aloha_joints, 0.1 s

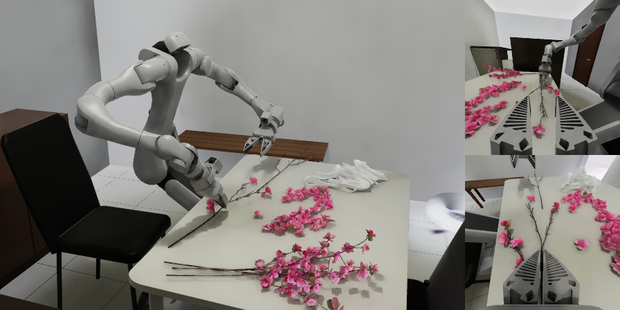R joints -131 -71 33 -122 26 -12 50, 301 -228 32, 19 61 -77, 96 -27 2, 4. L joints 75 73 27 -101 -51 -19 -67, 316 86 141, -5 -97 -24, -100 4 4, 65. Camera 874 -1733 823, -32 88 -34, 94 34 0
[1.302, 1.277, 0.478, -1.765, -0.894, -0.335, -1.165, 0.54, -2.291, -1.233, 0.581, -2.128, 0.451, -0.215, 0.869, 0.03]

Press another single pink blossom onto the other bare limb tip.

[1.302, 1.277, 0.478, -1.765, -0.894, -0.335, -1.165, 0.55, -2.260, -1.215, 0.564, -2.130, 0.429, -0.216, 0.887, 0.00]
